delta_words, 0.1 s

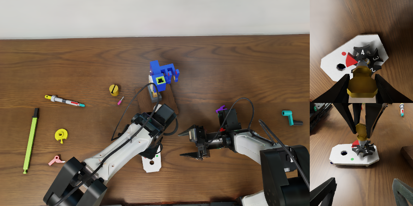R 101 853 183, -92 38 -4, -5 0 100, 69. L -16 852 175, 0 100 0, 39 0 92, 29. Camera 932, 0 93 38, 100 0 0

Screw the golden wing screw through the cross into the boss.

R right 0 tipaway 0 open 1 L left 2 up 3 away 3 ccw 1 tipright 1 close 29
